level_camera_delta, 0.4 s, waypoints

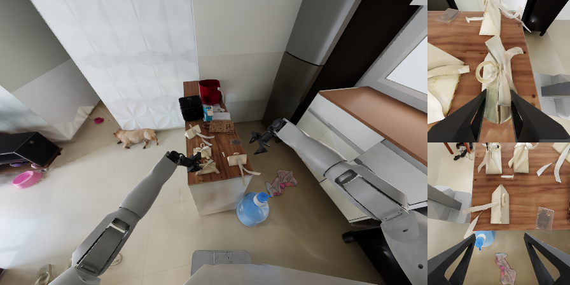R 257 649 526, -57 82 -9, -16 0 99, 89. L -88 747 443, 72 68 12, 17 -1 -99, 41. Base. Camera 787, 0 75 66, 100 0 0

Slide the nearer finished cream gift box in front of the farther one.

R500500500500500500501 L502501508499509500497 B500500500
